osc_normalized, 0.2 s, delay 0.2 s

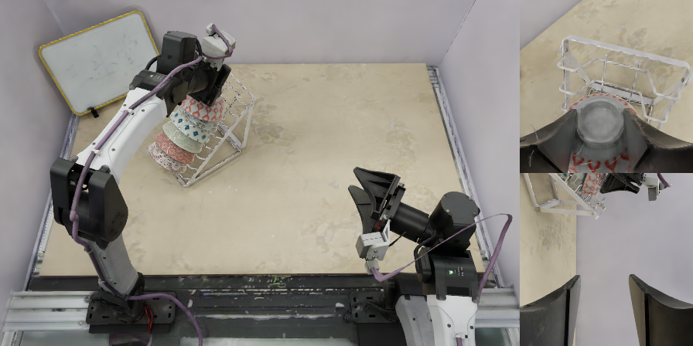R 189 -180 281, 51 85 -10, 19 0 98, 50. L 480 127 235, 71 -37 -60, -56 -81 -16, 47. Camera -165 15 963, 48 -1 -87, 0 -100 1

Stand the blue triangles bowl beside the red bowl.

[0.000, 0.000, 0.000, 0.000, 0.000, 0.000, -0.16, 0.009, -0.017, -0.020, 0.053, 0.041, -0.003, 0.91]
